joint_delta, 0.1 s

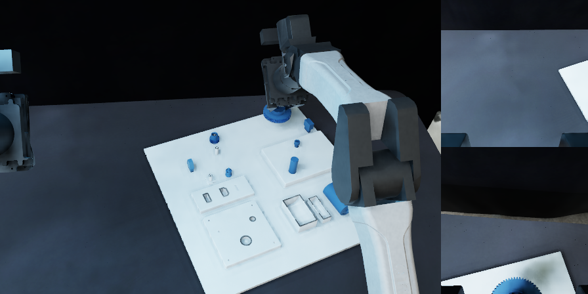R joints 4 141 127 -35 0 0, 604 -204 68, 66 5 -75, 7 -100 -1, 30. L joints 0 73 73 -42 1 1, 340 244 227, 74 -3 -67, -3 -100 1, 23. Camera -119 3 709, 69 -8 -72, -10 -99 1

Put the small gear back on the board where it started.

R497511469538501499470
